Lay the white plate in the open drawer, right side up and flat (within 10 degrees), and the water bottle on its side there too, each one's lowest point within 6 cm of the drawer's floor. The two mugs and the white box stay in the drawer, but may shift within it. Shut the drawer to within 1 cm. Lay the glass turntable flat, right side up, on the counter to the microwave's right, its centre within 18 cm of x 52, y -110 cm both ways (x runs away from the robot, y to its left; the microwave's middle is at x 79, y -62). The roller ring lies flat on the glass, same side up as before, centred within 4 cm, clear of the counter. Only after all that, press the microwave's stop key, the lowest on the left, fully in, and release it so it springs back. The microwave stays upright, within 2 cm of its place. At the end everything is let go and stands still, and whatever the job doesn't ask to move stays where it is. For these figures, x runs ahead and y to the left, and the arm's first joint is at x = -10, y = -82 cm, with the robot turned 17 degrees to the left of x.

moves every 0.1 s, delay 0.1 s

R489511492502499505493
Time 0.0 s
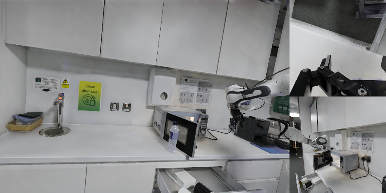C505 R690569513533594495418526450088e697488401

R478521484504499509493
R464534473506498515487
R455541463508498519492
R450544457509498521485
R449545454510498522491
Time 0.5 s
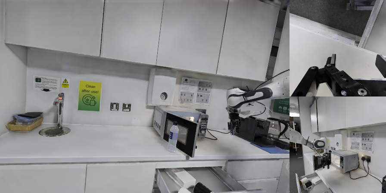C505 R680579509520598499416516448071e698488397

R449544453509499521486
R449544454508499521493
R449544456507499520487
R448543458507499519493
R448542460505499518489
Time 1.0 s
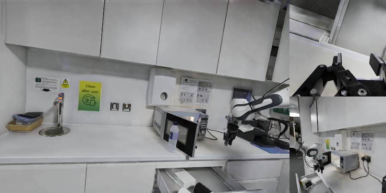C505 R663595496498600506415502447054e703488387

R447542461504499517494
R446541464503498515489
R446541467502498514494
R445542471500497512491
R445543474498497510500
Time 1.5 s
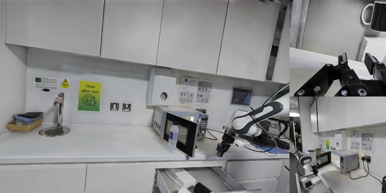C505 R639612481476597510417485446036e705489389

R444544479496496507495
R443545482495496504500
R443542488494496501500
R443540494494497499500
R451533500494497498500
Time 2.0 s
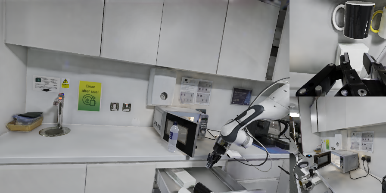C505 R619626469467595502421474445031e693488403

R458528503495497498500
R473519505497498499500
R484511504
R492504503
R495500501
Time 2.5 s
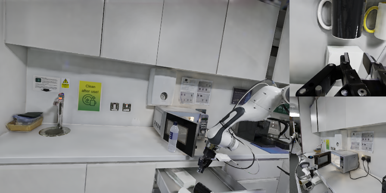C505 R607635469470595497421474445031e677491411

R496498500
R496498499
R497498499
R498499499
hold
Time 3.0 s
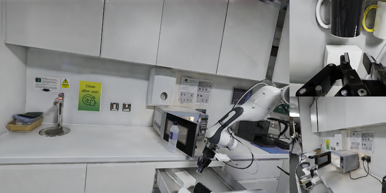C505 R606635470469595497422473444031e676491411

hold
hold
hold
R498510500500501499500
R496521501
R494531502500502498500
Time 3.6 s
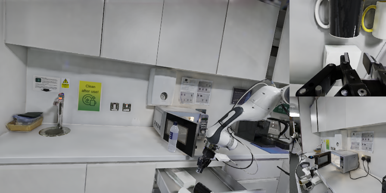C505 R606635469468595496422472444031e675492412

R492538505501503497500
R492539507502503497500
R493538507502502497500
R495534508502501497500
R497530508502501498500
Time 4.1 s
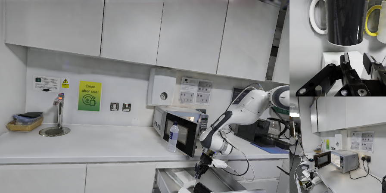C505 R603646468469595495420472447031e665496416

R498527509503501498500
R499525509
R500524508
R500525508
R503522504501502499500
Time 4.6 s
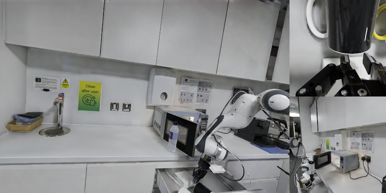C505 R602655468470595496420473447031e657501419

R506520500500503498500
R509514496500504497500
R511508493499504497500
R510505491498505497500
R512505489497506496500
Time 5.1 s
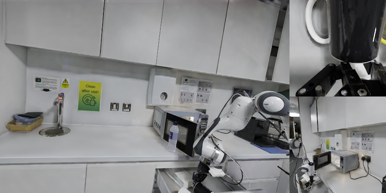C505 R602660467471596496419473448031e654504422

R513504487496507495500
R514504485496507495500
R513503484496506495500
R514502483496506495500
R513501483495506494500
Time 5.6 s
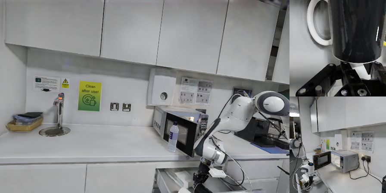C505 R604661465473596495415473455031e654504421

R514500483495506494500
R514499483495506495500
R513498484496506495500
R513497484496506495500
R513495485496506496500
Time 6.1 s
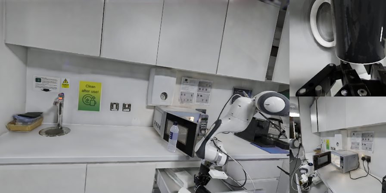C505 R606662462477597492411475461031e653504420

R513495484495506496500
R513494485495506496500
R512494488496505496500
R511494490498503497500
R509494492499502498500
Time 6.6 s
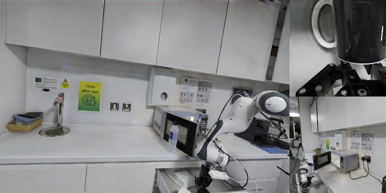C505 R607662459479597489409477467031e654503419

R508494493
R508494494
R508494494
R507494494
R505495496
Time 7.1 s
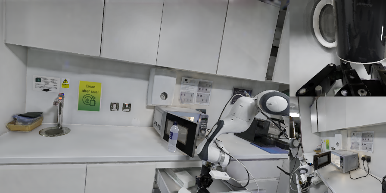C505 R608662458480597489408477467031e654503419

R503496498
hold
hold
R499502502
R499502502
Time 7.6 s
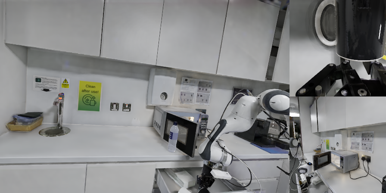C505 R610660457480597488408478468031e657501418

R499502502
R499502502
R499502502
R499502502
R499502502
R499502502
R497488507
R496474512
R495455510
R496439504
R507431503502498504500
R520428504506495505500
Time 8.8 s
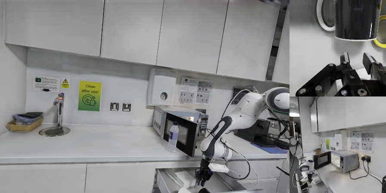C505 R608651463483598491408481467031e663497415

R535434509511491507500
R545440513514488508500
R547446520517487507500
R547450525520486506500
R540453530521485502500
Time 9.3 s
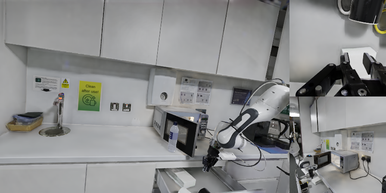C505 R618630471478597505414483452031e688489407

R534455533522485498500
R526457535522485494500
R521459537522486492500
R517461539521488489500
R515463540521488488500
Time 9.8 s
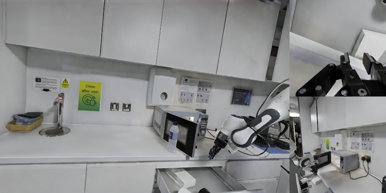C505 R628617483479595524424500435031e701488398

R513463543521489486500
R511464545521490485500
R508465546520490484500
R505466546520490484500
R501468547519489484495
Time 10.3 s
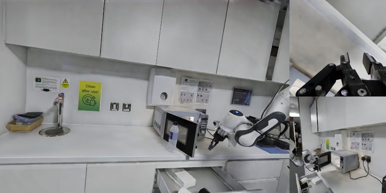C505 R632603498490587548440533428031e697488391

R499470549519488484495
R493473550518487485500
R489476552517486486500
R481479553516485487500
R475482554515483487500
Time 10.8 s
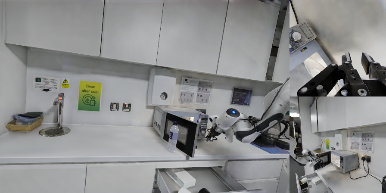C505 R631592514496573568462561431025e690488393

R466486555513482488500
R460489556512481489500
R453492558510480490500
R449495558510479490500
R445498559509478490500
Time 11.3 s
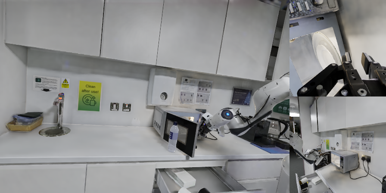C505 R619586529488562578490577437025e686489407

R442500560509478490500
R443506562507479491500
R445512563507481492500
R456517556504486494500
R465521549503490496500
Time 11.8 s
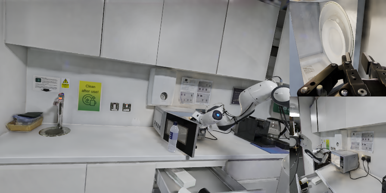C505 R601587547475555579513583446025e683495428

R477516535501494497500
R485508523501496498500
R491500515501497499500
R494495510
R496493507
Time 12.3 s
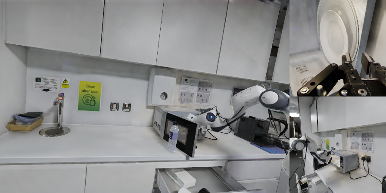C505 R595593556471556578518583447025e681502441

R497495506
R497497504
R498500503
R499501502
R501502501
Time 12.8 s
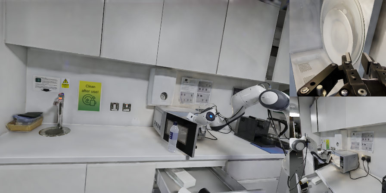C505 R594591557470555578520584449025e681502441

hold
R502500500
R502499500
hold
hold
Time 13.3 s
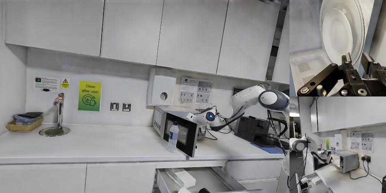C505 R594592557470555578520584449025e681503442

hold
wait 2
R496508510
R491515522
R487521530
R485526535
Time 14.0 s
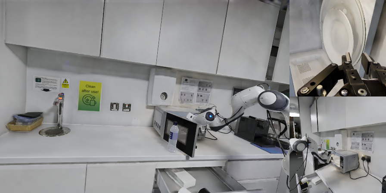C505 R593592559470555578520584449025e681504444

R485525532
R486522528
R486517524
R487513522
R488511520
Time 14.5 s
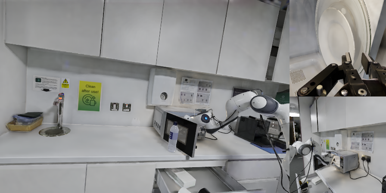C505 R591599568469556577519583447025e679512453

R489510519502502499500
R490509519502502499500
R490509518502502498500
R492508514
R494508510
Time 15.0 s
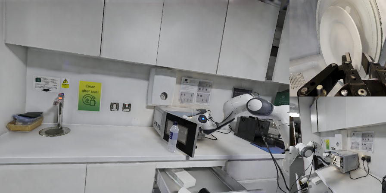C505 R588602574469555577519583448025e678517457

R496507506502501498485
R497506503501501499485
R498506502502501498478
R498504502502501499488
R498502502502501499490
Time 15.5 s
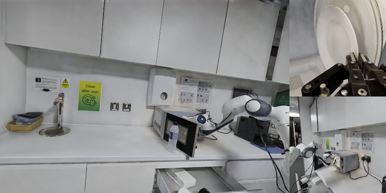C505 R587604575469556577519583447008e677519459

R498501502502501499494
R498497502505501500494
R498492501507501500494
R499487501510502502494
R499483500511502503494
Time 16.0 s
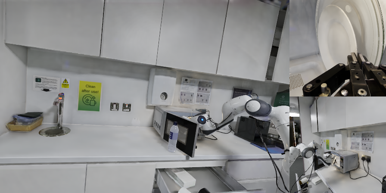C505 R587603575469554578520584450006e677519459

R499480499511502504494
R500478498511502504495
R501482497508502503495
R502484497506503502496
R503485497505503502496
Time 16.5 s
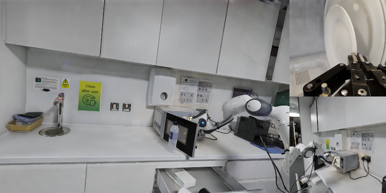C505 R586601576467547582517589457005e677519458

R504485497505502501496
R503485497505502501496
R504485497504502501496
R503486497503502501496
R502489497502502501496
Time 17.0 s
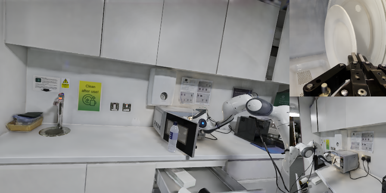C505 R586599576468544584517590459005e677518457

R501494498
hold
R499503500
R498504501
R499503502
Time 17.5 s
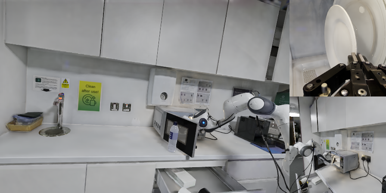C505 R587596575469543585515590460005e677515455

R499502503
R498501503
R498501503
R498500502
R498500502
R498500502
R505499486500495501496
R512498470500490501496
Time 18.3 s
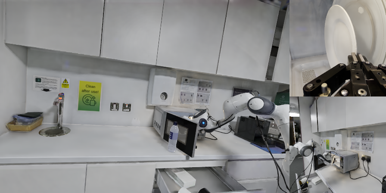C505 R587597575469543585516590460005e677515455

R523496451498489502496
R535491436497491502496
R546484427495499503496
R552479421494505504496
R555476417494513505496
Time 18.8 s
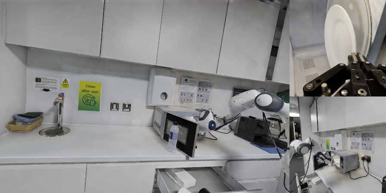C505 R593596562459543581514590460004e683507447

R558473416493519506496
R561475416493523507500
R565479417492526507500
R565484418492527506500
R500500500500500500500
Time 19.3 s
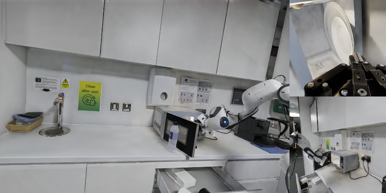C505 R607585537472546584493586450000e684492420

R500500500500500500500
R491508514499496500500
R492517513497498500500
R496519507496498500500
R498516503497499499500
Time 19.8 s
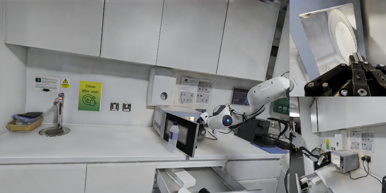C505 R609580534475545586489587451000e684490411

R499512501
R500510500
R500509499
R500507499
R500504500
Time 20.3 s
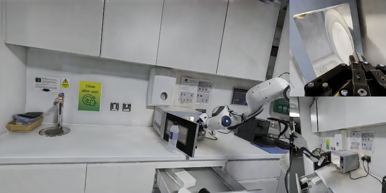C505 R609583535475547585488586450000e684490414

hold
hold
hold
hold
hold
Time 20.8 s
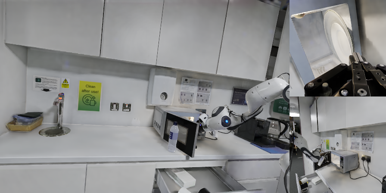C505 R609584535475547585490586449000e684490415

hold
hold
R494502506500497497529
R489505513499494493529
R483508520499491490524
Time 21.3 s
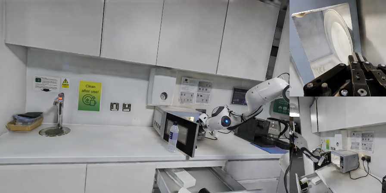C505 R608584536474547585492586450008e684491416

R479512525498490489515
R477515527496490489500
R476516528496490489500
R477515525496491490500
R478513521496492492500
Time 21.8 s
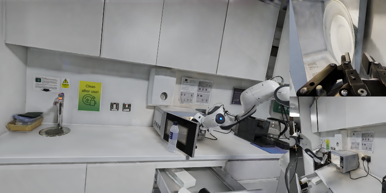C505 R602586544472550582511586451028e685494426

R483511513496494495500
R487508506497496498500
R492505501498498499500
R494503498
R495502497
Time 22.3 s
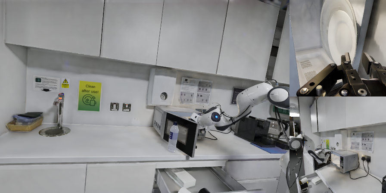C505 R599588549471554579520584450028e685497434

R496502497
R497502497
R499501498
hold
hold
